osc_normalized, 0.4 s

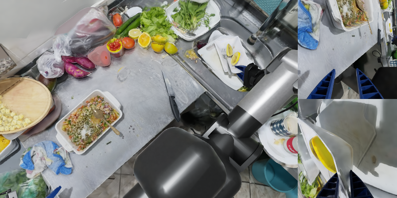R 131 -629 20, 72 -25 -65, -57 32 -76, 15. L 271 337 133, 14 -82 -55, -21 -57 79, 36. Camera 123 -4 959, 20 -19 -96, -69 -73 0

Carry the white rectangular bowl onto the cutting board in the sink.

[0.007, -0.037, -0.073, -0.004, 0.016, -0.027, 1.00, -0.001, 0.002, -0.002, 0.001, 0.002, 0.000, 0.29]
